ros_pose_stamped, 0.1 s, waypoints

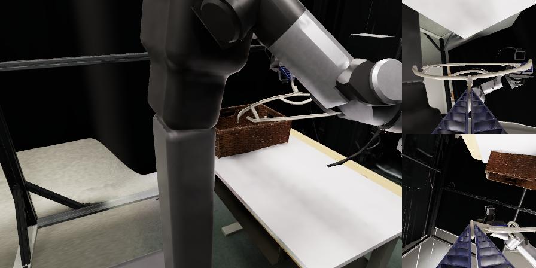R 489 -181 313, 32 91 -24, -93 25 -28, 9. L 381 57 358, -36 -76 -54, 85 -51 15, 6. Camera -300 -676 594, 37 82 -43, 91 -41 0
right_pose: {position: {x: 0.4887, y: -0.1809, z: 0.3129}, orientation: {x: -0.544, y: 0.571, z: 0.280, w: 0.547}}
right_gripper: {position: 0.0088}
left_pose: {position: {x: 0.3814, y: 0.0566, z: 0.3581}, orientation: {x: 0.781, y: 0.401, z: -0.380, w: 0.292}}
left_gripper: {position: 0.0056}

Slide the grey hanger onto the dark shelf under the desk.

right_pose: {position: {x: 0.4889, y: -0.1809, z: 0.3132}, orientation: {x: -0.547, y: 0.571, z: 0.276, w: 0.547}}
right_gripper: {position: 0.0000}
left_pose: {position: {x: 0.3858, y: 0.0537, z: 0.3594}, orientation: {x: 0.838, y: 0.259, z: -0.318, w: 0.359}}
left_gripper: {position: 0.0007}
